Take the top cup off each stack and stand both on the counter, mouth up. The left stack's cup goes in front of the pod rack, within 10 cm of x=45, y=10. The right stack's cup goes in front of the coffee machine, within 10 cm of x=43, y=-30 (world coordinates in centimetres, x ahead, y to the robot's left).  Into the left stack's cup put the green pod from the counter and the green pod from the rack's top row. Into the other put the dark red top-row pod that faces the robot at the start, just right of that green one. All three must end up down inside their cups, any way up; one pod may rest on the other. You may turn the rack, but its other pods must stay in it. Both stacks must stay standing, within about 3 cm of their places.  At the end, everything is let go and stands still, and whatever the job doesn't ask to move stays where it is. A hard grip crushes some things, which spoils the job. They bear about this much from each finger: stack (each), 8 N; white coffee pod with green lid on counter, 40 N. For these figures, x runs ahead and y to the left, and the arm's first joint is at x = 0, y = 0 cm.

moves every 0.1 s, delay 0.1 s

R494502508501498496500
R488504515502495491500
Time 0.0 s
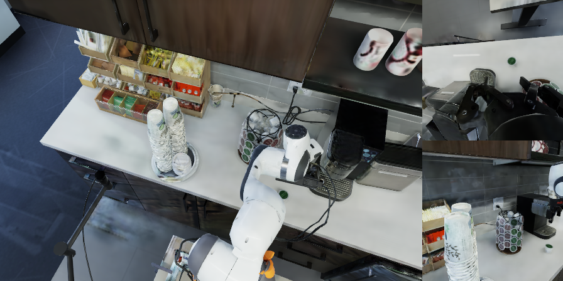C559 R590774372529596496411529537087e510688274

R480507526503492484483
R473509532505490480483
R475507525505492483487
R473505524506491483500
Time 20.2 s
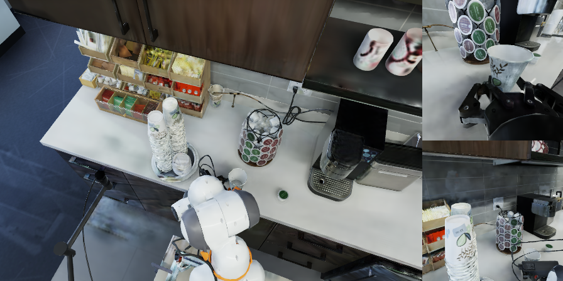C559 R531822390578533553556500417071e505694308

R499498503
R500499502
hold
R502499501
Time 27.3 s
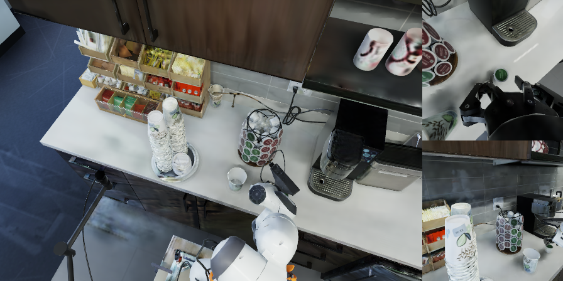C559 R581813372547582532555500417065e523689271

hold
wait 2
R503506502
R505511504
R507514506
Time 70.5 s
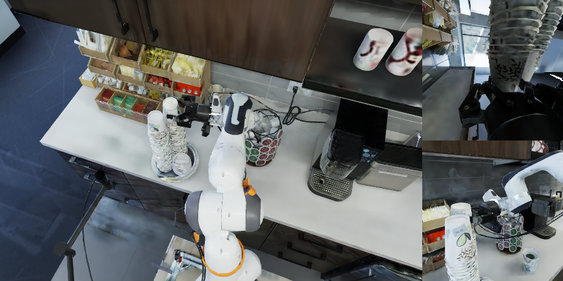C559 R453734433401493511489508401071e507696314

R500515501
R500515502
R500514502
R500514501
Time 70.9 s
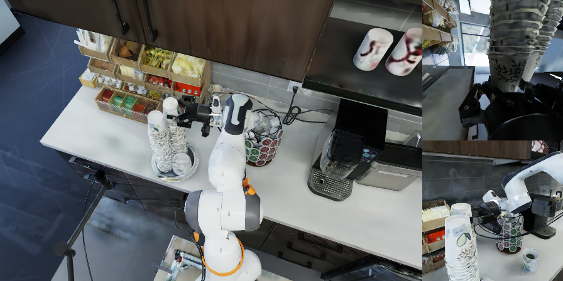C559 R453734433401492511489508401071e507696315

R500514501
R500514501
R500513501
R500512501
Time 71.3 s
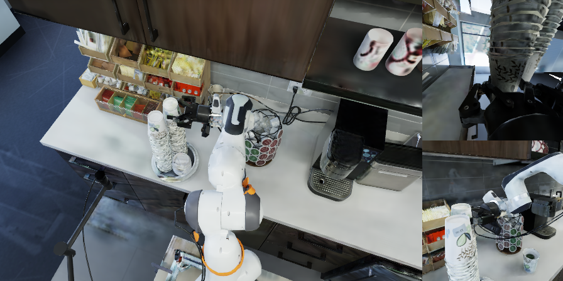C559 R453735433401492511488509401071e507696315

R500511501
R500510501
R500510501
R500509501
R500509501
R500509500
R500509500
R500509500
R500509500
R501509500
R500508500
R500508500
R500508500
R501491500
R501474499
R501450498
R501427496
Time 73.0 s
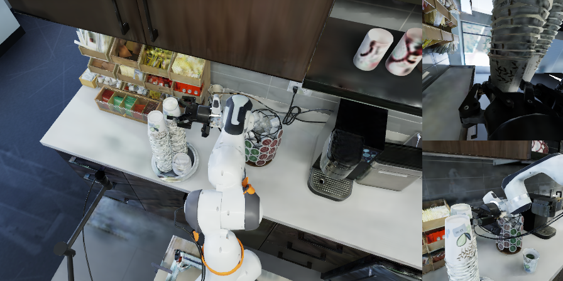C559 R453734434401492511488510401071e508696314

R501408494
R500424493
R500425492
R499449494
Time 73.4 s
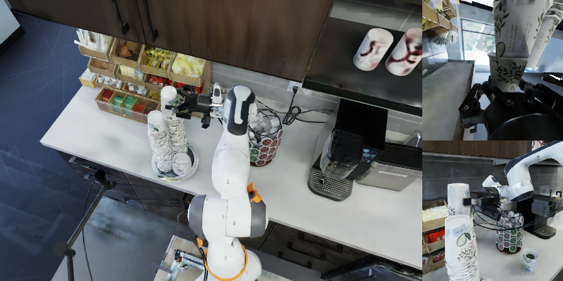C559 R454714433401491511488511401071e510694309

R498465496
R497478497498500498500
R497485498498500498500
R497487498
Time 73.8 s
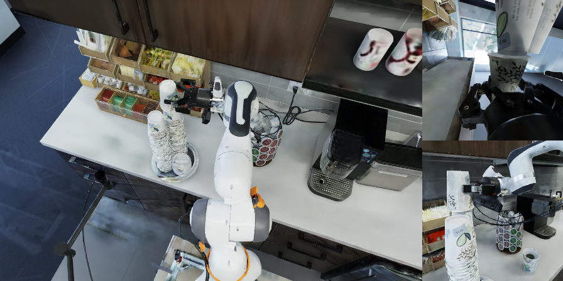C559 R453708432401492511488510401071e512692307

R499490498
R500494498
R501498499
hold
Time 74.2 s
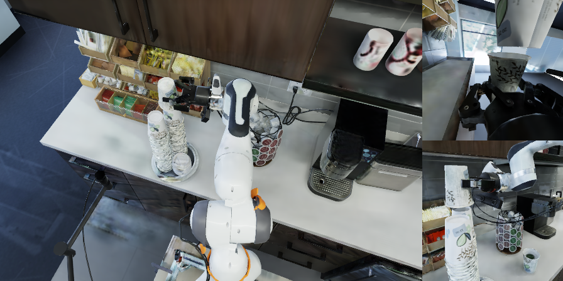C559 R453705432401493511488510401071e512692306

R501502500
R501502500
R501502500
R501502500
R500502500
hold
R500502500
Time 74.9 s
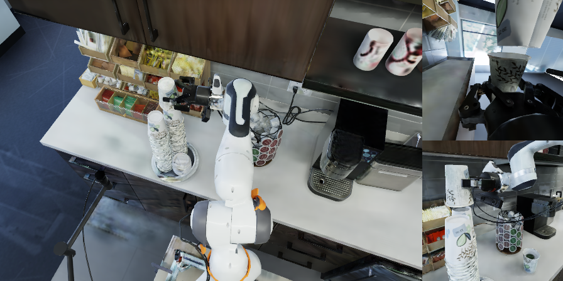C559 R453705432401493511488510401071e512692305

hold
hold
hold
hold
hold
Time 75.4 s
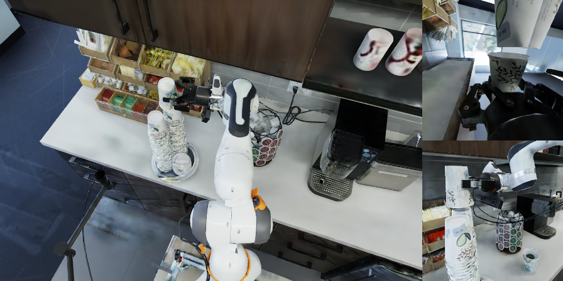C559 R453706432401494511488509401071e512692306

hold
R514495497497500505500
R528490494494500509500
R541485491492499513500
R549482488491499515500
R551481487490500516500
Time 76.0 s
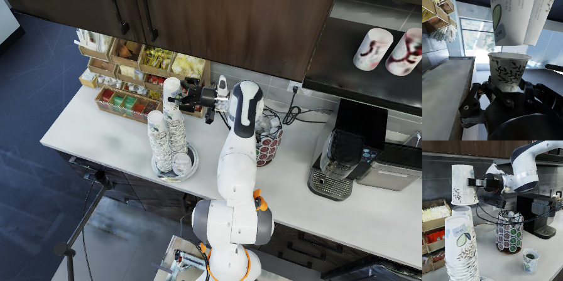C559 R462704431402487512488503401071e514692305

R539484488492500514500
R538485487491500515500
R539486485491499516500
R545487483490499517500
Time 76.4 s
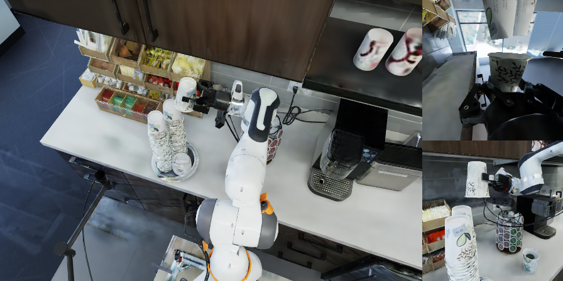C559 R474701428404476514488493401071e516692304

R537489486492499514500
R538491485492500514500
R539492483491499516500
R544494481490499518500
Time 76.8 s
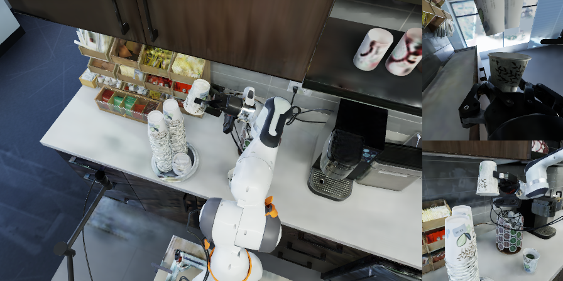C559 R485701425407466516489483402071e518692303

R536494484492500514500
R538497484492500514500
R539498482492500515500
R544500480491499518500
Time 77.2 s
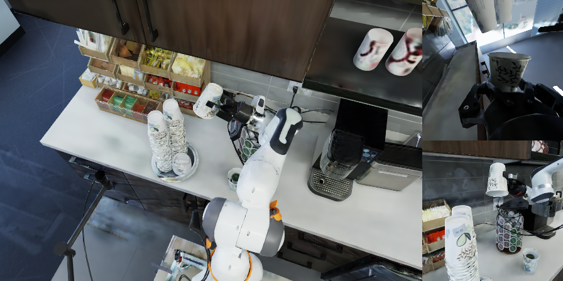C559 R496702422412456520492473404071e520691302

R535499483493499515500
R536502482493500515500
R537505482492500515500
R542507480491499517500
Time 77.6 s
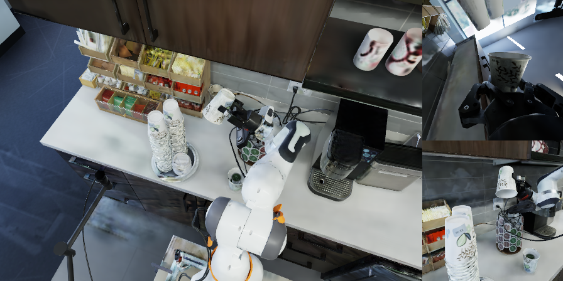C559 R506705418418447524495465407071e522691302

R535504482493499514500
R536507482493500515500
R537510482492500515500
R541513481491500517500
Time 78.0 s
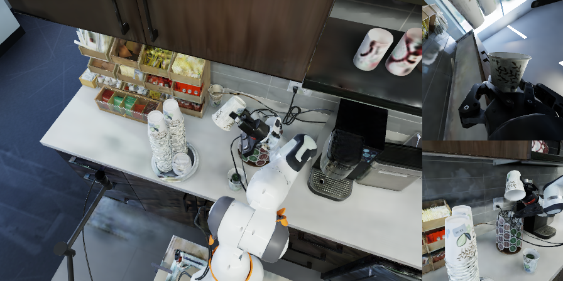C559 R516708413425440529500457410071e523691301

R534510484493500514500
R535512483493500514500
R536514483493499515500
R540518481492499517500
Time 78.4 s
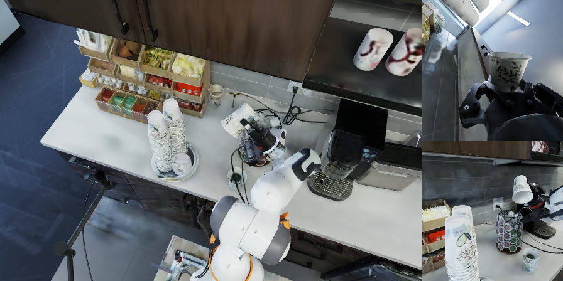C559 R525713408434434534505450414071e524692301

R533515485493499514500
R533518484493500514500
R535518483493500515500
R539521481492500516500
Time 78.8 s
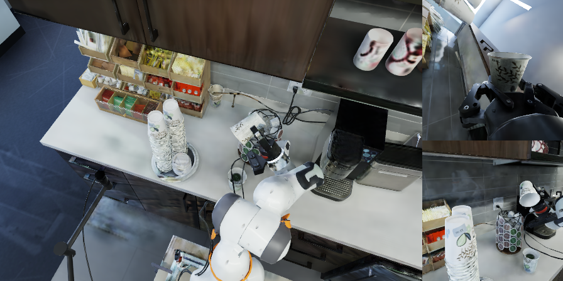C559 R534718404443429540512444418071e525692303

R532517484494500513500
R533519483493500514500
R534520482493499515500
R538523480492499517500
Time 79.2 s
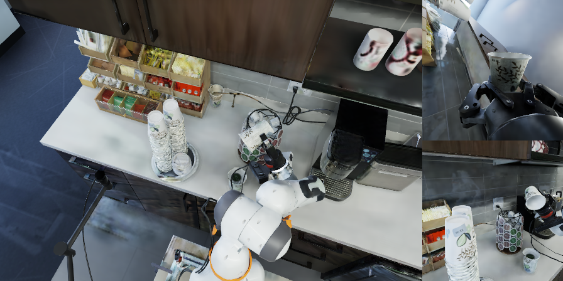C559 R543725400452426547519439423071e526693305

R531518484494500513500e508504506
R531520483493500513500e509504505
R532520482493500515500
R536523480492500517500
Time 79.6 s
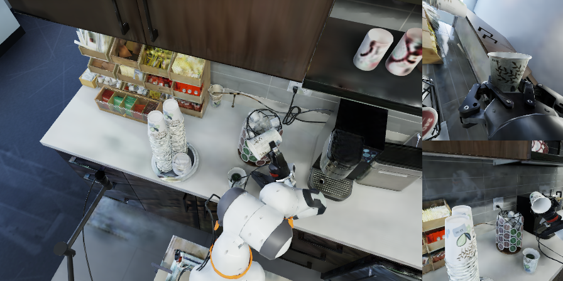C559 R552732395461425554526435429071e528694307

R537527478491500518500
R537529478491500518500
R537529478491500518500
R537529477491500519500
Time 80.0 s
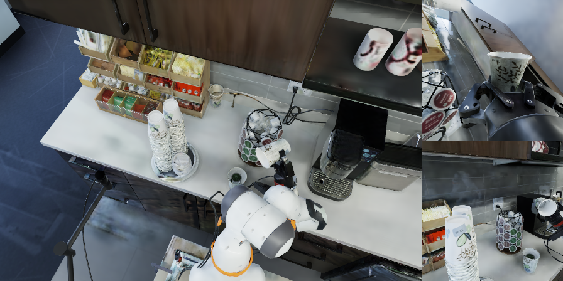C559 R562740390473426562536433436071e530695308

R537530477491500519500
R536529477491500518500
R536529477491500518500
R536530477490500518500
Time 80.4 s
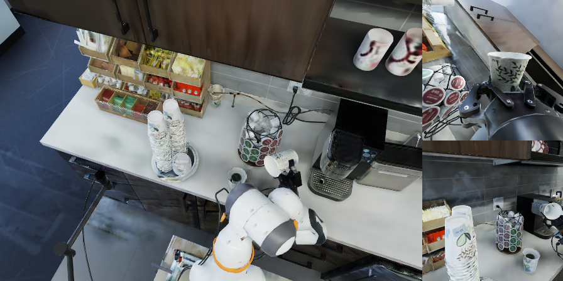C559 R571749384485430570547433443071e533696310

R536530478490500518500
R536532479490500518500
R536533479489500519500
R535532480490500518500e514503495
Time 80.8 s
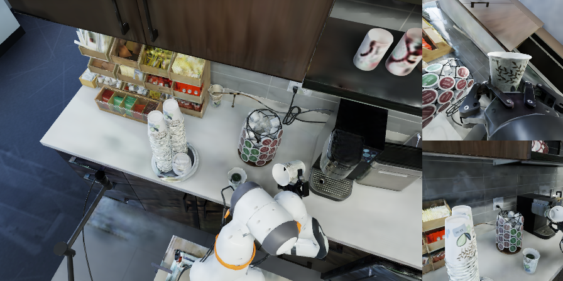C559 R582759378497438578559436451071e536698311

R535533480489500518500e515502494
R534533479489499519500
R531532480490499518500
R529533480490498518500
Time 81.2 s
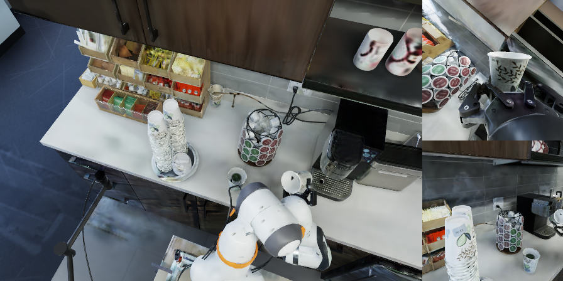C559 R591767373506446584568440457071e539699310

R529535480489498519500
R528534480489498518500
R530534480489498518500
R531535480489498518500
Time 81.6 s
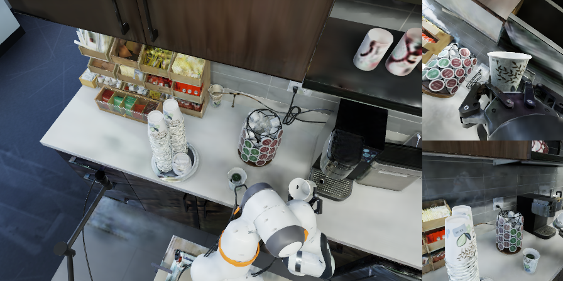C559 R598777367514457589577448463071e542700310

R530533482490497517500
R530535482490497518500e516507500
R530538483489497519500e517508500
R528535484490497518500
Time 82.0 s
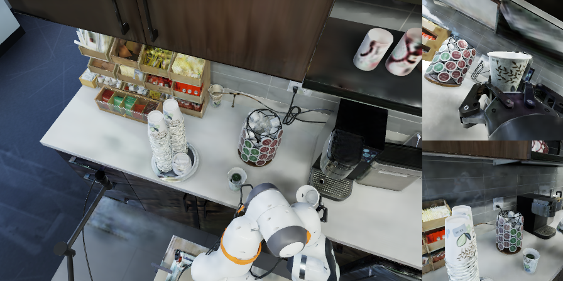C559 R606787361519470594585458469071e545701311

R528536485490497519500
R527539486489496520500
R524536488490496518500
R523538488489496519500
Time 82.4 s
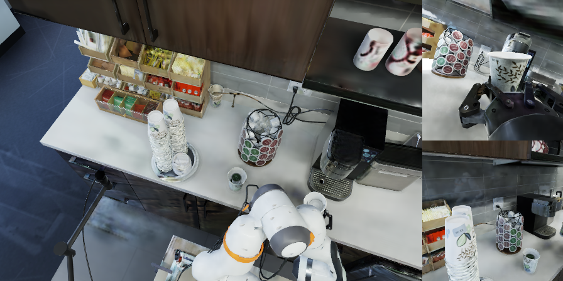C559 R612797357521483596592470475071e548703312

R522539488489496520500
R519534489491497518500
R516532491492497517500
R512530493492497517500
